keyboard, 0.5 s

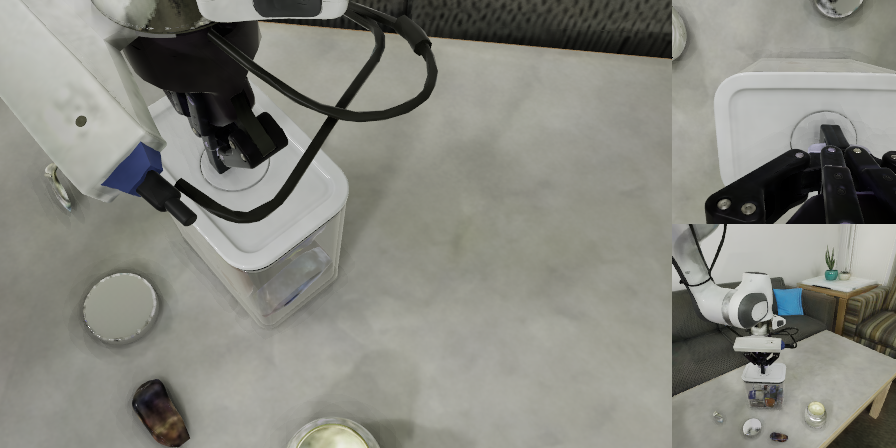R -83 408 264, -2 100 1, -65 -2 76, 2. Camera 579, -1 89 45, 100 1 0

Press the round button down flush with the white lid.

> r47 z15
